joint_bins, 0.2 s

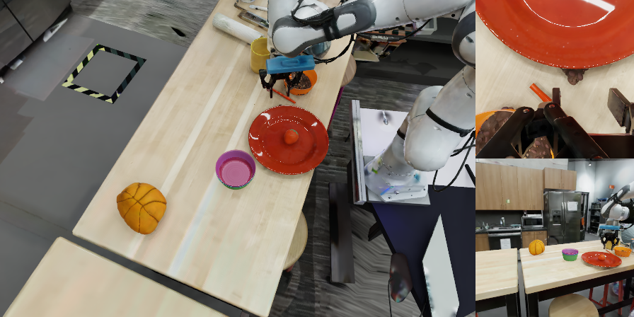R joints -20 -5 -12 -135 12 118 43, 394 -193 50, -7 28 -96, 99 17 -2, 54. Camera 481 494 904, 4 -45 -89, -100 -7 -1

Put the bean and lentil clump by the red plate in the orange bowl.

129 130 130 122 129 138 128 154
